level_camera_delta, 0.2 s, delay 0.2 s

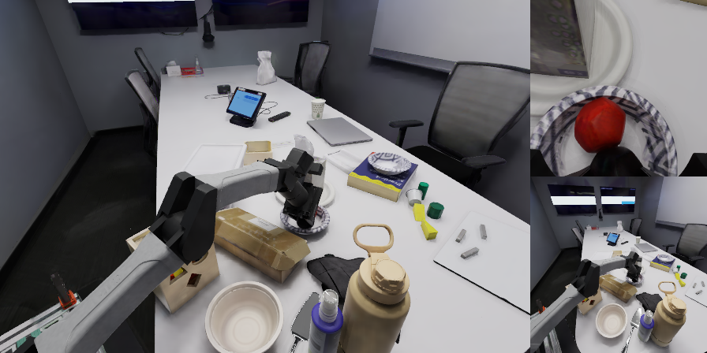R 101 532 598, 44 79 43, 81 -14 -56, 43. Camera 561, -2 52 85, 100 4 0

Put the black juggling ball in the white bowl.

R490440481499500500496
